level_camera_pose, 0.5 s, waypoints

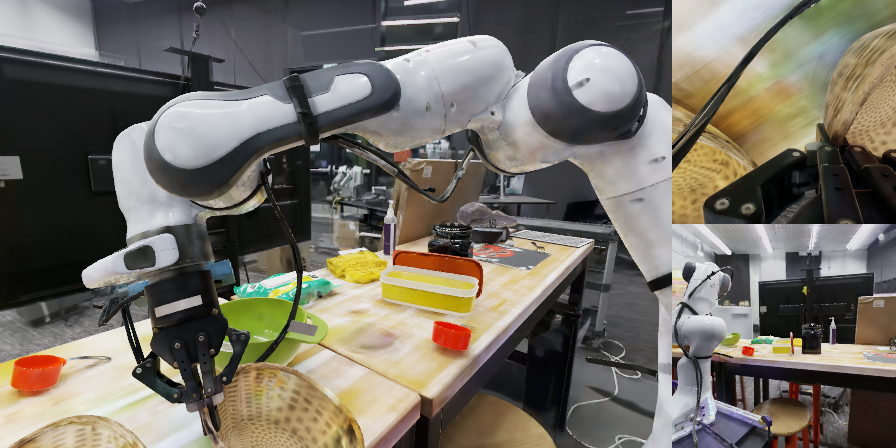R -140 289 353, 28 91 -29, 94 -20 29, 4. Camera 361, 0 18 98, 100 -1 0
R465572338528591471594480529004

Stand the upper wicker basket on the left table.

R464572339527592472594481529000
